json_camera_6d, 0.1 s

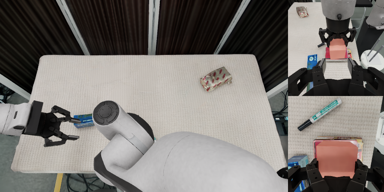R -91 172 767, 1 40 92, 4 92 -40, 62. L -243 118 654, 76 26 59, 1 91 -41, 46. Camera 872, 0 -39 -92
{"right": {"position": [-0.091, 0.172, 0.767], "rotation": [0.999, -0.040, 0.002, 0.038, 0.915, -0.401], "gripper": 0.062}, "left": {"position": [-0.243, 0.118, 0.654], "rotation": [0.646, -0.313, -0.696, 0.005, 0.914, -0.406], "gripper": 0.046}}

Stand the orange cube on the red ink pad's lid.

{"right": {"position": [-0.095, 0.172, 0.771], "rotation": [0.999, -0.034, 0.017, 0.038, 0.919, -0.393], "gripper": 0.085}, "left": {"position": [-0.243, 0.117, 0.654], "rotation": [0.645, -0.313, -0.697, 0.005, 0.914, -0.405], "gripper": 0.046}}
